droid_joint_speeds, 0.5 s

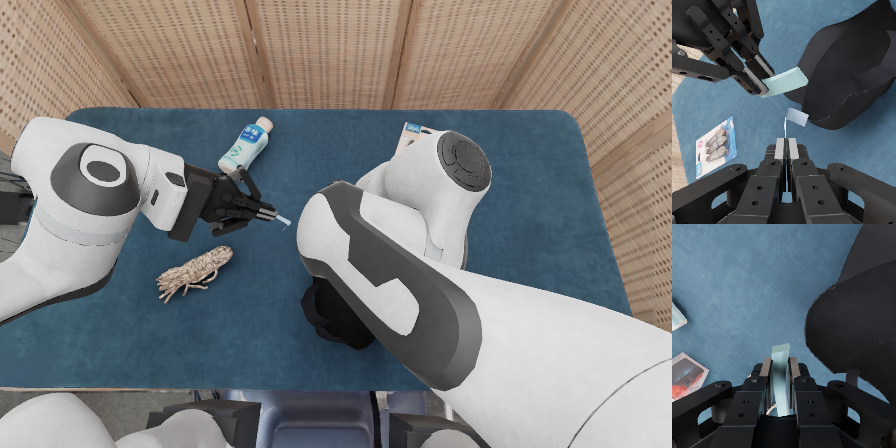R joints 19 -14 10 -152 42 150 1, 399 -2 222, 13 40 -91, -76 -55 -35, 11. L joints -43 -23 45 -154 -47 132 123, 403 120 250, 8 -76 -65, -70 42 -57, 1. Camera 145 -16 843, 38 2 -92, 7 -100 1

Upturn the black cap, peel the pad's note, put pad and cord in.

[0.00, 0.00, 0.00, 0.00, 0.00, 0.00, 0.00, 1.00, -0.02, 0.00, 0.03, 0.01, 0.01, -0.01, 0.01, 1.00]
